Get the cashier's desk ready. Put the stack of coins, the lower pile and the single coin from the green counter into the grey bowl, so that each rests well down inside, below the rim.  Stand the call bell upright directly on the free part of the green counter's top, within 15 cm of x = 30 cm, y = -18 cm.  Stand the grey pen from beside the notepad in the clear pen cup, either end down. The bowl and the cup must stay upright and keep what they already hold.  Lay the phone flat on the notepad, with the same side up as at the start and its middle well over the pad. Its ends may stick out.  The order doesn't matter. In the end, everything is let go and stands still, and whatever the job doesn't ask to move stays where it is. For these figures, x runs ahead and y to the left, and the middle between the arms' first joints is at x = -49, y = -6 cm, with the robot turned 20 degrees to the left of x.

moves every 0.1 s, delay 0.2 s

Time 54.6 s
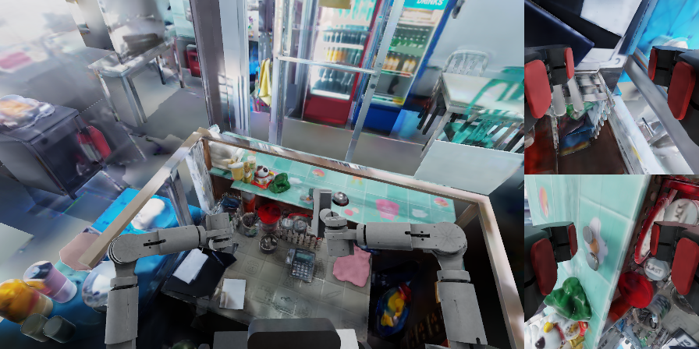C546 R558741436504573569494569427106e614641333 L430780411467581548409459507106e409659337

L505516500
L509509495
L505504496
hold
hold
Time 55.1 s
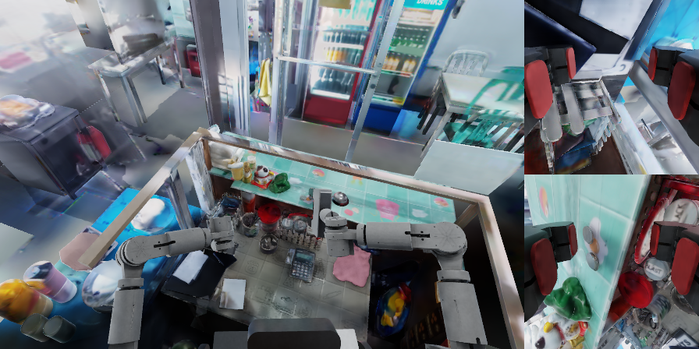C546 R558741436504573569494569427106e614641333 L430789415465581548410458506106e413666339

hold
L506502495
L512503490
L518502486
L522502483
L524501483
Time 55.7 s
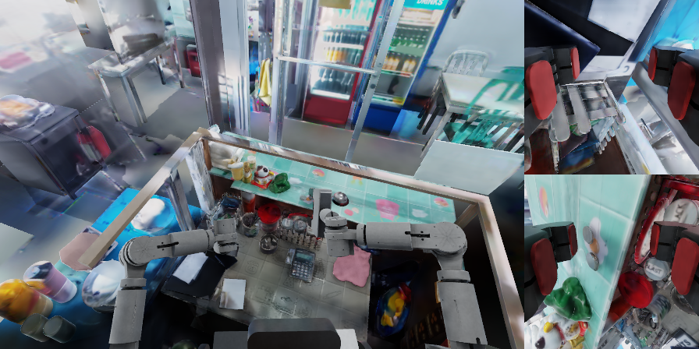C546 R558741436504573569494569427106e614641333 L433790412465580548410457506105e416666339

L524501483
L524501482
L523501482
L518493486
L513486489
